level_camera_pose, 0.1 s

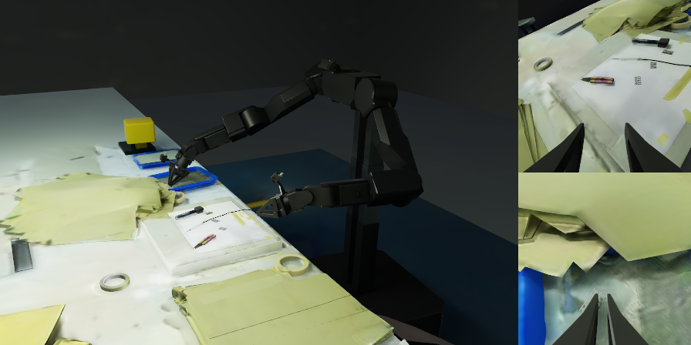R -392 788 2015, -49 82 -28, -48 1 88, 9. L 9 670 1459, -89 42 18, 29 20 94, 40. Camera 819, 0 34 94, 100 0 0
R402697754451582472452501588009 L502667615411542518529520594040

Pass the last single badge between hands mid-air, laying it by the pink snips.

R402698757450583474454500589008 L502667615411542518529520594041
